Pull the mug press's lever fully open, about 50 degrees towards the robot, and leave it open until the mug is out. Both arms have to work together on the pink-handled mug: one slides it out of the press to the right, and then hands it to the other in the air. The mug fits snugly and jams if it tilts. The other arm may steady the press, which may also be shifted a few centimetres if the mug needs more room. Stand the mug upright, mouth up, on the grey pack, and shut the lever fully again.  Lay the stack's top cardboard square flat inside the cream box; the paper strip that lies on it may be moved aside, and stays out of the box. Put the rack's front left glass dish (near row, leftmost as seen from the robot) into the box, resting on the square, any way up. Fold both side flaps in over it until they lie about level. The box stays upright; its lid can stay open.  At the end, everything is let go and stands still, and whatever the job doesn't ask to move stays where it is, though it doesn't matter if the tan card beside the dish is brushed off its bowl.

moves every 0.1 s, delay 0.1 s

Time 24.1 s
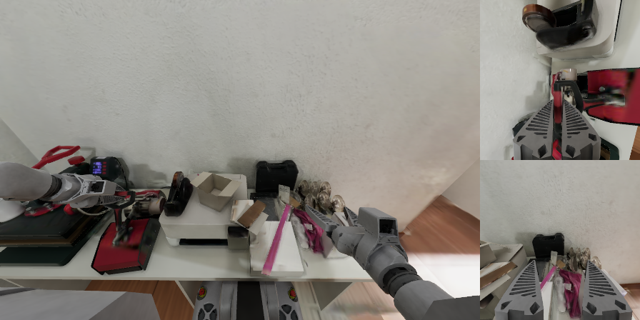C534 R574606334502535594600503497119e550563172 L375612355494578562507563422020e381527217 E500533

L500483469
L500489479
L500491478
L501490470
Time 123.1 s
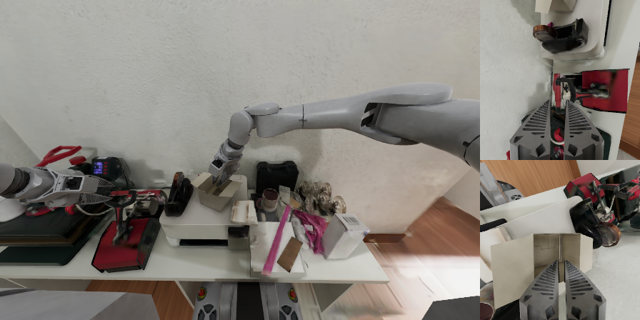C534 R473613374463591519420459543013e584531321 L376601348495577563505563423036e384530208 E500533

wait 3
R502493499
R504487497
R505478497
R504472499
R508465502501500499500
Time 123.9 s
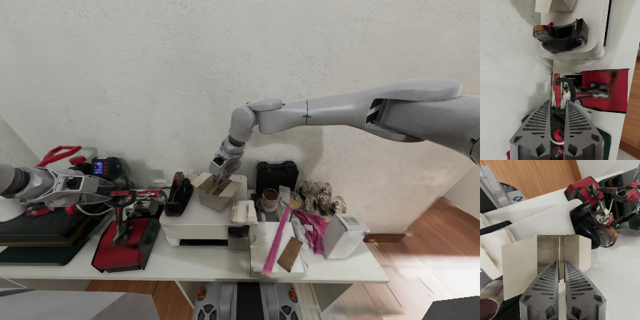C534 R475607372463591519419459542013e585528321 L376601348495577563505563423036e384530208 E500533

R512459504
R522470506501499495514
R532485507502499492514
R537492508502499491508
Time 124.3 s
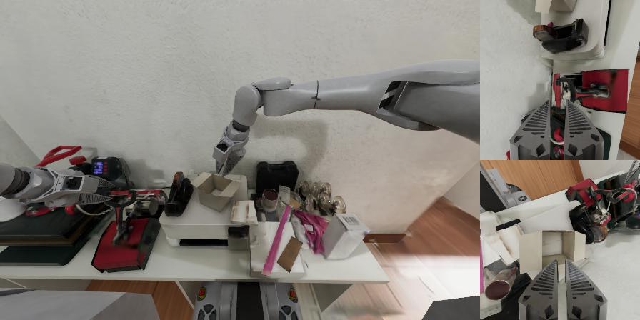C534 R483598374469593519417464542024e588522320 L376601348495577563505563423036e384530208 E500533

R525494505501499494500
R525497505501500496511e510482495
R533502506501500495511e514481493
R536497508502499494507
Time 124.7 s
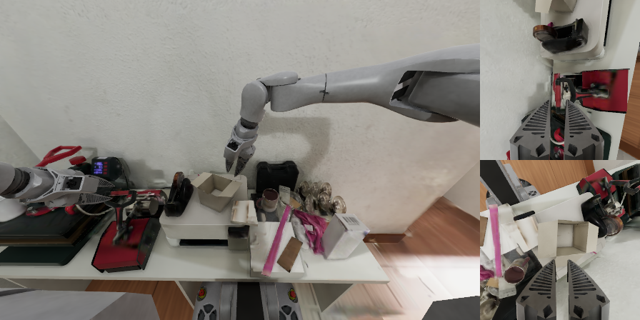C534 R494598375476595520414470541032e591518319 L376601348495577563505563423036e384530208 E500533

R523496505501499496500
R524502503500499497511
R531508503500500496511e515491492
R537511503500500496507e517490490
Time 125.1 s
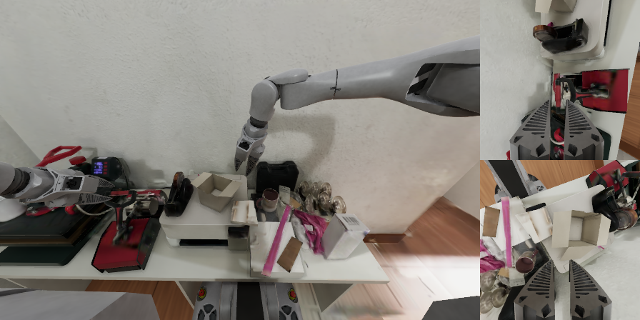C534 R507601377483597520412476540043e596515316 L376601348495577563505563423036e384530208 E500533

R521501504
R521504504501500498511
R528510503500499497511
R533514502500499497507
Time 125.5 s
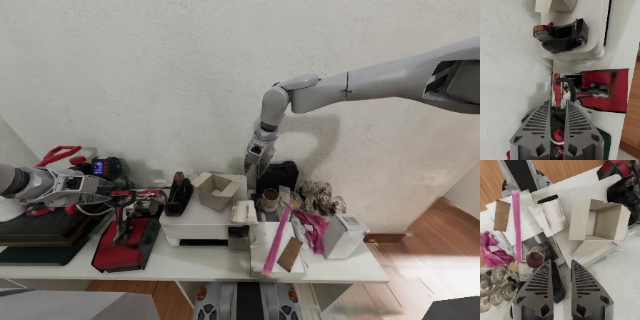C534 R517605378486597520410479539053e601513313 L376601348495577563505563423036e384530208 E500533

R522508502e511494492
R521510501500500499510e509493493
R526509503500500498510
R532513504500500496506
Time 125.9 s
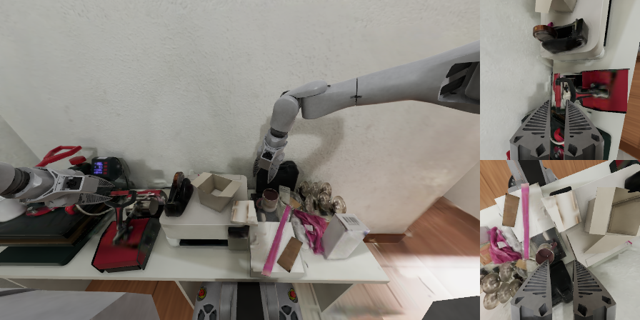C534 R528610378489598519410482539062e606513311 L376601348495577563505563423036e384530208 E500533

R521508503
R522509502501500497510
R528513502501499496510
R532515502500499495506
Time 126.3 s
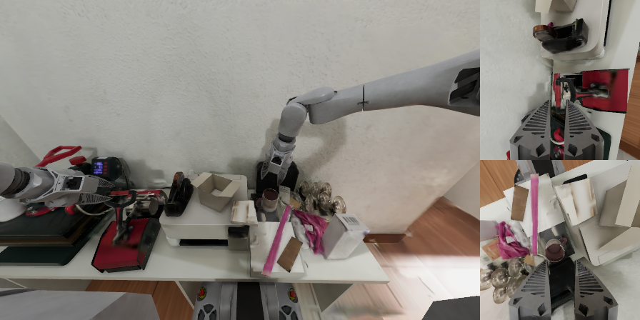C534 R537615379494598520409486539068e608514309 L376601348495577563505563423036e384530208 E500533

R521509502500500497500
R522510502500500496500
R529514502500499494500e503497497
R534517501500499493500e503497497
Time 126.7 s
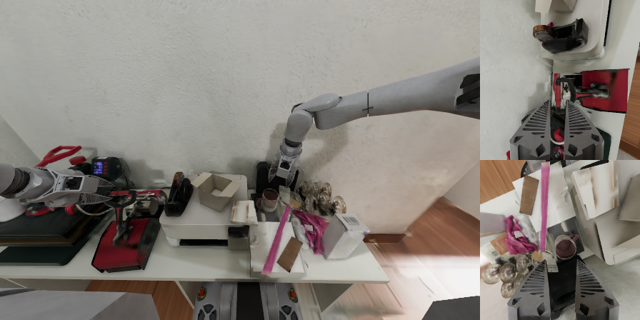C534 R550622379501598520408493538071e611515307 L376601348495577563505563423036e384530208 E500533

R520506504501499496500
R520506504500499496500
R528511504500499494500
R534515503500499492500
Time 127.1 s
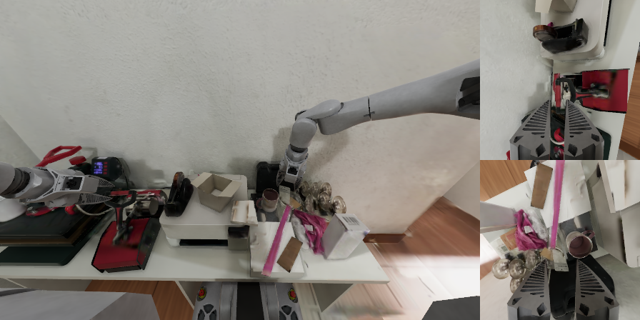C534 R560626381508598520407500537071e612515306 L376601348495577563505563423036e384530208 E500533

R522511501500499495500
R522511501499499495500
R529514501499499494500
R532517501499499493500
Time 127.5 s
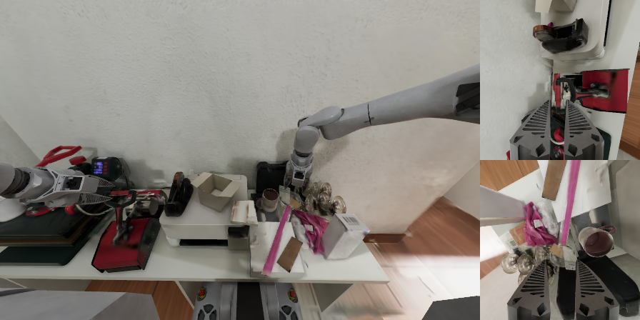C534 R571631381516597520407508536071e612517306 L376601348495577563505563423036e384530208 E500533

R521512500499500495500
R516510500499500496500e497498502
R517509501499499497500e497497502
R515506504500499497500
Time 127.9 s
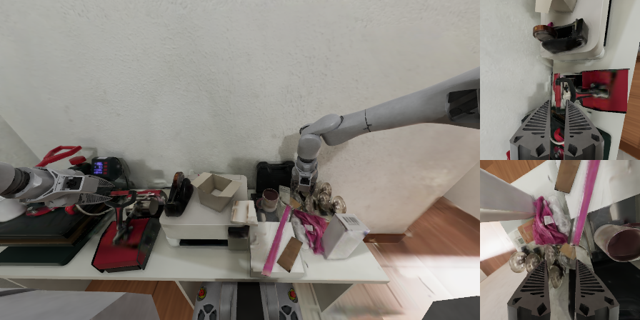C534 R579636380522596518407514535071e612518306 L376601348495577563505563423036e384530208 E500533

R512503504
R509504502500499498500
R508505500
R506504500
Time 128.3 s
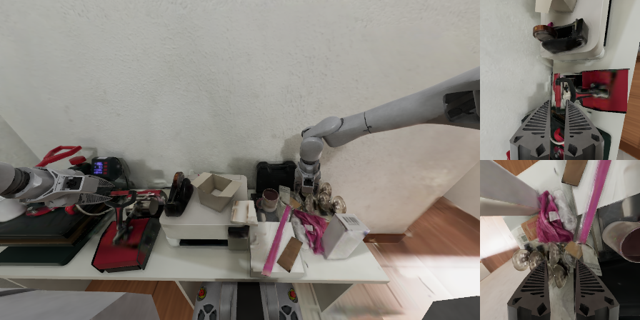C534 R583638382524595519407517534071e612518306 L376601348495577563505563423036e384530208 E500533

R505503500499500499500
R506503500
R505503500500500498500
R505503500
